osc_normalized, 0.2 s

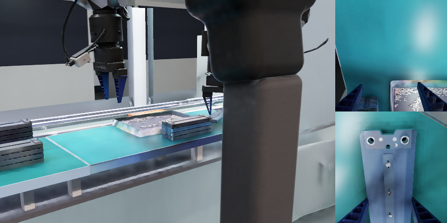R 305 -237 18, 0 1 -100, -89 -46 0, 53. L 261 244 135, 0 -1 -100, 100 0 0, 71. Camera -598 707 298, 77 -60 -21, -61 -79 0

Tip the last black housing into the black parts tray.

[-0.007, 0.000, 0.048, -0.001, 0.000, 0.016, 0.22, 0.000, 0.000, 0.000, 0.000, 0.000, 0.000, -0.39]
